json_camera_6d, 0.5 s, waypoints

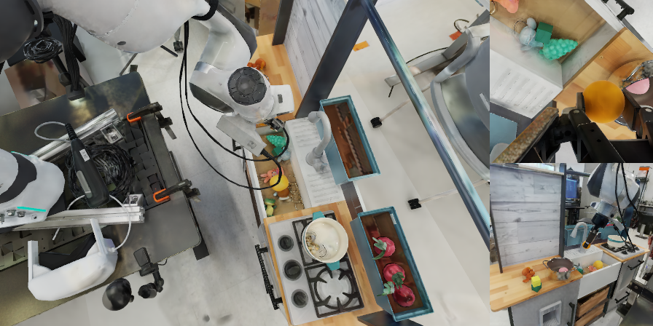R 55 -138 827, 17 1 99, -80 -59 15, 40. Camera 883, 0 -32 -95
{"arm": {"position": [0.055, -0.138, 0.827], "rotation": [-0.580, 0.810, 0.089, -0.796, -0.587, 0.147], "gripper": 0.040}}

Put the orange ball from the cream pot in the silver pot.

{"arm": {"position": [0.032, -0.243, 0.882], "rotation": [-0.545, 0.829, 0.124, -0.810, -0.559, 0.177], "gripper": 0.000}}
